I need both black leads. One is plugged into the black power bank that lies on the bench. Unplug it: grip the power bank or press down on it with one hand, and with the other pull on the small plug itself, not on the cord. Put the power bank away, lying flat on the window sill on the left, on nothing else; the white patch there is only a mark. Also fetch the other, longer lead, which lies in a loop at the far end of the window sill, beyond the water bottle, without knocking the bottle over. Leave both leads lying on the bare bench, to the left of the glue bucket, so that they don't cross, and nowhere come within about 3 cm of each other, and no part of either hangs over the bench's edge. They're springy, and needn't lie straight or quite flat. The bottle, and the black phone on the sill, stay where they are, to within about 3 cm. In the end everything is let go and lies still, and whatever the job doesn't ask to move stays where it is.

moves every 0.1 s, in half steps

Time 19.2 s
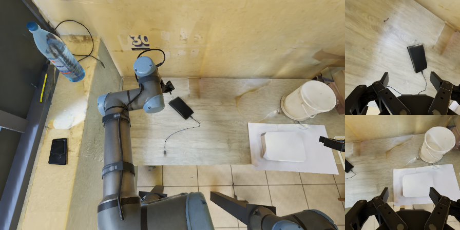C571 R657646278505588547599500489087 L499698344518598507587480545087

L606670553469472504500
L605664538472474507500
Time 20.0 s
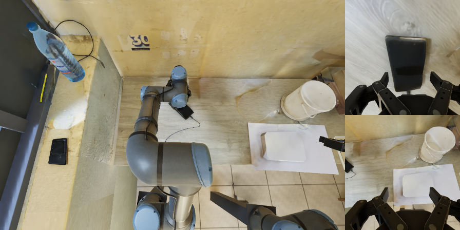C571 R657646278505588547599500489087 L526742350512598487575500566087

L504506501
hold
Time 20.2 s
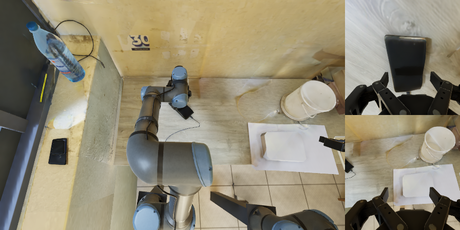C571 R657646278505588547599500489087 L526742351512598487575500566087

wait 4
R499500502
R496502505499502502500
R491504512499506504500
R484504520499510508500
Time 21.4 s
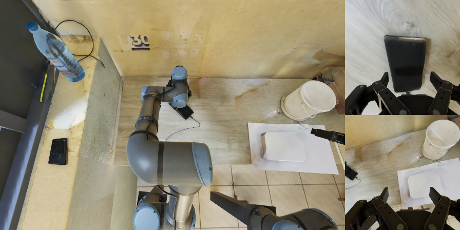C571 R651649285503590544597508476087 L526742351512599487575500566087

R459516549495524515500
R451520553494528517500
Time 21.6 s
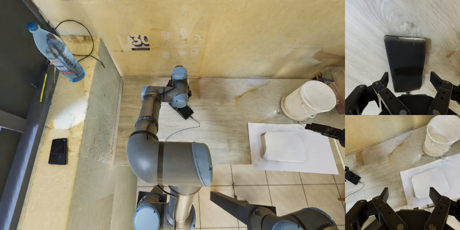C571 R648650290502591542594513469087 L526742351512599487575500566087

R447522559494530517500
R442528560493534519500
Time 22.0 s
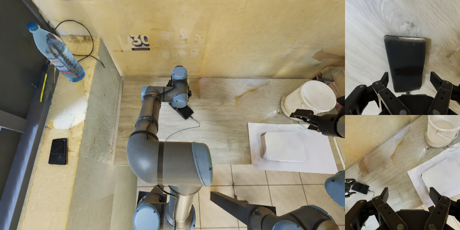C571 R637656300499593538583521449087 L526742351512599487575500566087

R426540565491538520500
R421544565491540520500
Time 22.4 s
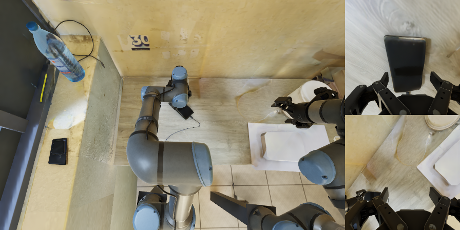C571 R623664312497595533565527429087 L526742351512599487575500566087

R410558561488544517500
R407562558489546517500
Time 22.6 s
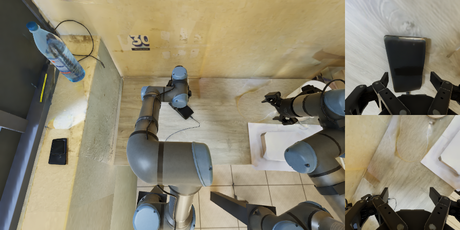C571 R615670318496596529552527419087 L526742351512599487575500566087

R404568555488546517500
R403572550488548517500
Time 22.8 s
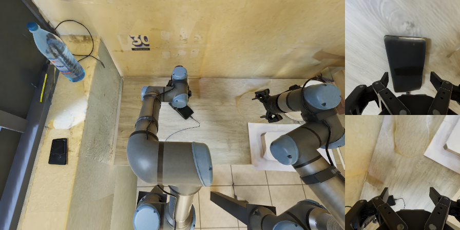C571 R607676322495596526538526411087 L526742351512599487575500566087

R402576548486546514500
R401580543487548512500
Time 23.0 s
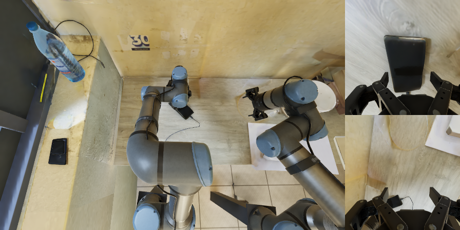C571 R598683326495597523524524406087 L526742351512599487575500566087

R401582539487548512500
R401586532488548510500
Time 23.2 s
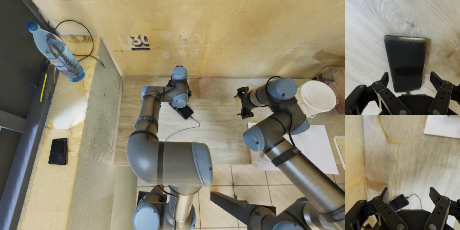C571 R589690330495598520508520402087 L526742351512599487575500566087

R403588527488546510500
R405588523487546508500
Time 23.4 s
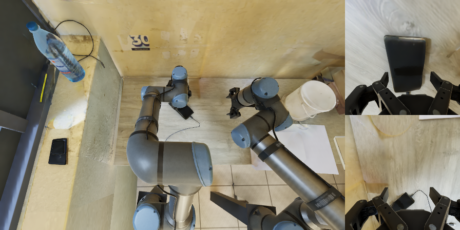C571 R581698332494598517493516402087 L526742351512599487575500566087

R408588518487544506500
R410588512488544504500
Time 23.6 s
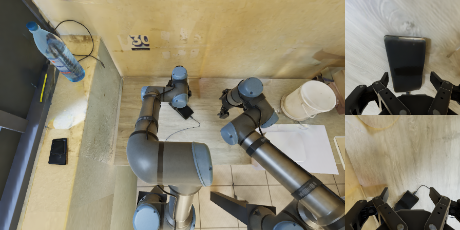C571 R573706334495599514479512403087 L526742351512599487575500566087

R416588508490542505500
R420586505490540505500
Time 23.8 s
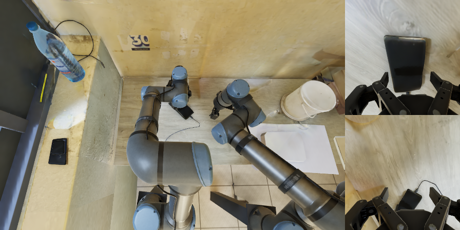C571 R565714334495599511466509406087 L526742351512599487575500566087

R425584503490538503500
R430580500491536501500
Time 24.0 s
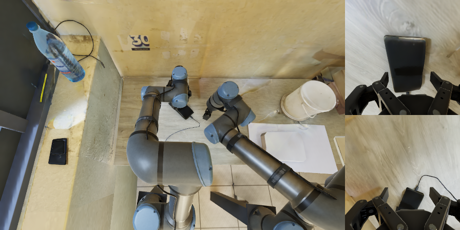C571 R559722335496600509455506411087 L526742351512599487575500566087

R436576496491534501500
R441570493493532502500
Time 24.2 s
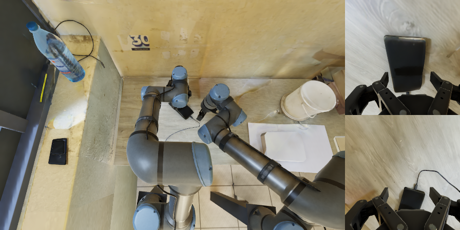C571 R553729334496600506446503416087 L526742351512599487575500566087

R447564494494528500500
R453558494496526501500
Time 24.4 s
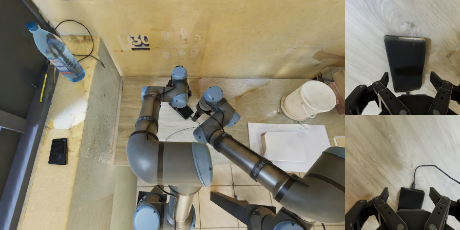C571 R549734334497600505439502421087 L526742351512599487575500566087

R460552494496522499500
R467544492496518501500
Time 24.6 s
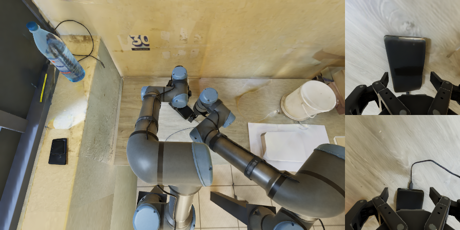C571 R545739333497600504434501425087 L526742351512599487575500566087

R475536493496514499500
R482526496498510499500
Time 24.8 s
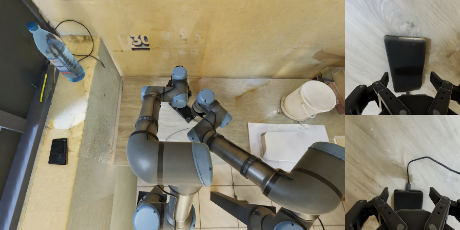C571 R543742332497600503430500428087 L526742351512599487575500566087

R486516497498508499500
R494508500
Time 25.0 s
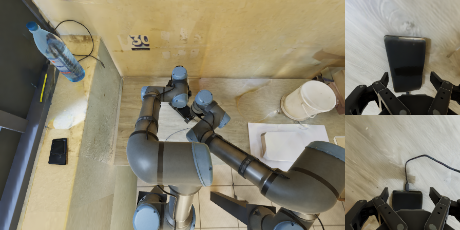C571 R542743332498600503429500430087 L526742351512599487575500566087

hold
hold
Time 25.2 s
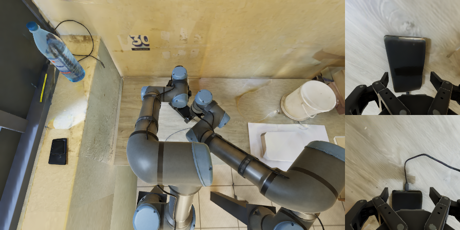C571 R542743332498600502429500430087 L526742351512599487575500566087

hold
hold
R501504503500498500460 L497508497498494499500
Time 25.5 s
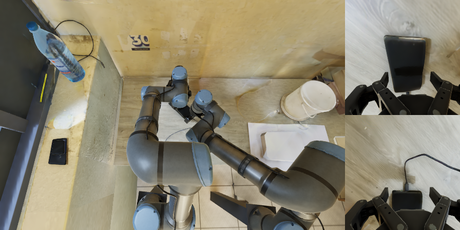C571 R542743332498600502429500430087 L526742351512598487575500567087

R504508506500496500460 L496518492498490499500
R504510506502496501460 L496524492498490499500
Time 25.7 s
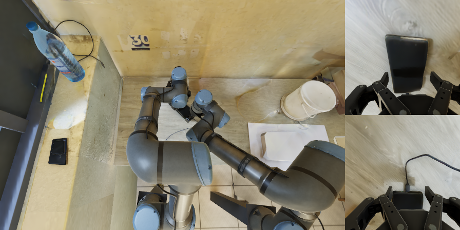C571 R543744333498600502430500429064 L526744350512598487572500569087

R501508503502498501460 L498524495
R500506500500500500469 L498522499
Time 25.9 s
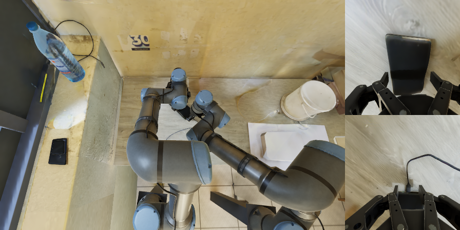C571 R543745333497600503430500429041 L526746350512598487572500570087

R500504500500500500479 L499522497
R500506500500500500489 L499522497
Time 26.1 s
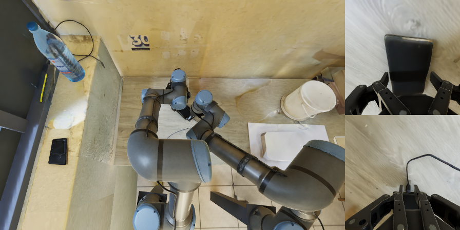C571 R543745333498600503430500429025 L526747350512598487572500570087

R500506500 L499522497
L498514499
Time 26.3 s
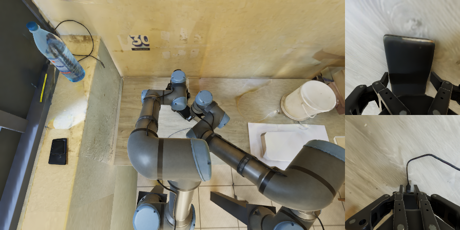C571 R543746333497600503430500429025 L526749350512598487572500570087

R500504500 L498508499500500500460
R500504500 L498502499500500500460
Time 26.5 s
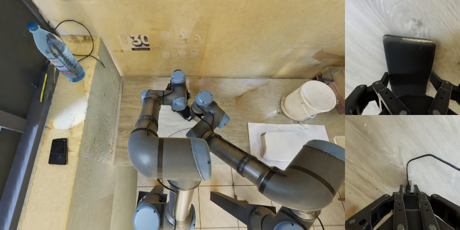C571 R543746333497600503430500429025 L526749350512598487572500570083

R500506500 L498502499500500500460
R500506500 L499502497500500500460
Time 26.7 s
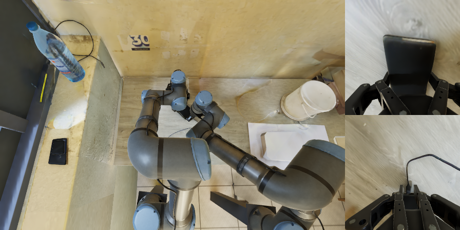C571 R543746333497600503430500429025 L526749350512598487572500570080

R500506500 L499496497500500500460
R500504500 L499492497500500500460
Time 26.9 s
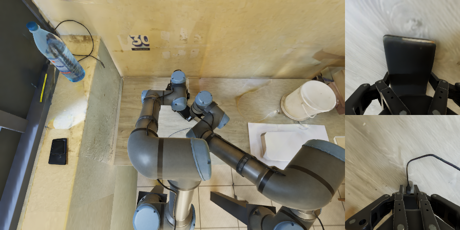C571 R543747333497600503430500429025 L526749350512598487572500570080

R500504500 L499488497
R501504498 L500488500
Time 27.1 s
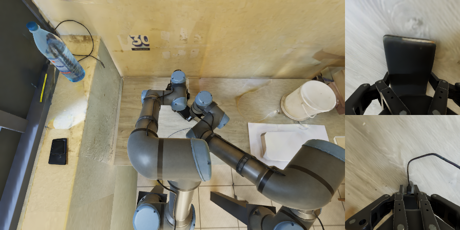C571 R543747333497600503430500429025 L526749349512598487572500570080

R501506498 L499488502
R500504500500500500474 L499492504
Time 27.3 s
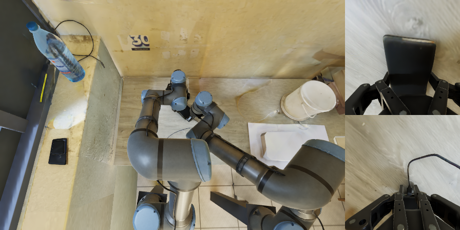C571 R543748333497600503430500429025 L526748349512598487572500570080

R500502500500500500474 L499492504
R500500500500500500475 L499494502
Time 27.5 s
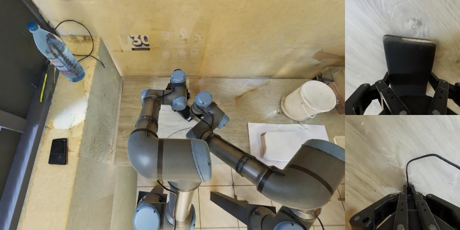C571 R543748333497600502430500429010 L526748350512598487572500570080

R499500502501500498489 L497496501
R499500502500500500489 L497496501
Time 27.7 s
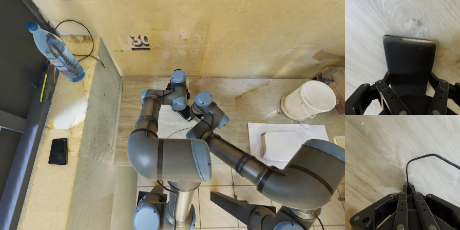C571 R543748333497600502430500429010 L526748350512598487572500570080

R502500501500500500489 L497496501
R502498501 L500496500
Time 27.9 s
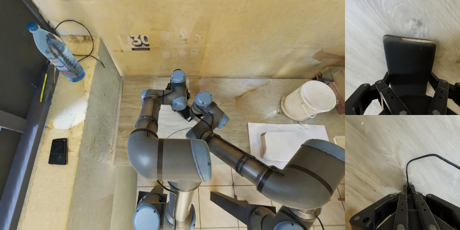C571 R543748333497600502430500429010 L526748350512598487572500570080

L500496500
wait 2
R503498499
R503498497
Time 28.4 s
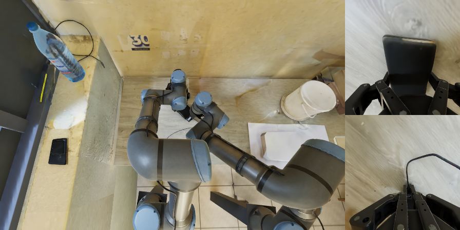C571 R543748333497600502430500429010 L526748350512598487572500570080

R506498496
R506498494
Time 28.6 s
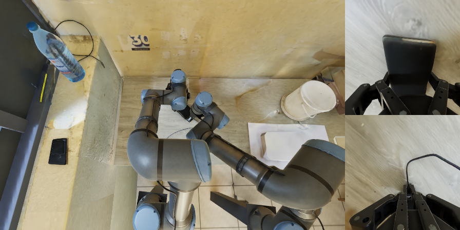C571 R543748332497600502430500429010 L526748350512598487572500570080

R506498496
R505496498
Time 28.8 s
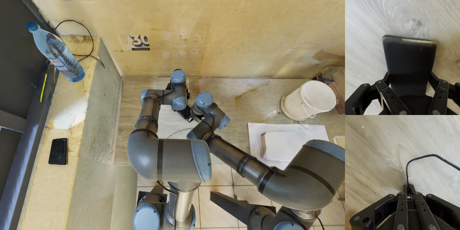C571 R544748332498600502430500429010 L526748350512598487572500570080

R505496498
R505496498
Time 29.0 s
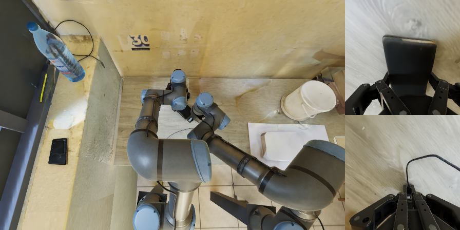C571 R544748331498600502430500429010 L526748350512598487572500570080

R503496497
R501496496
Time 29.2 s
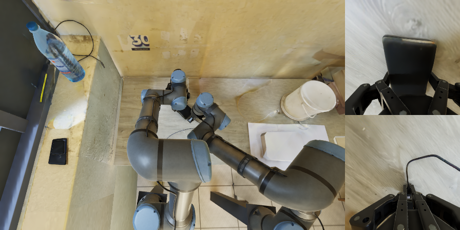C571 R544748331498600502430500429010 L526748350512598487572500570080

R504498495
R503498497
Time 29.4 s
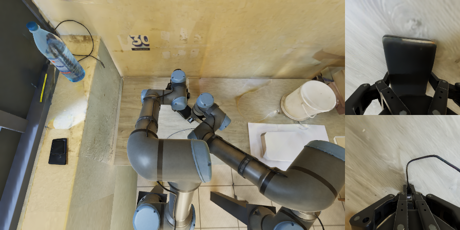C571 R545748331498600502430500429010 L526748350512598487572500570080

R503496497
R503496497
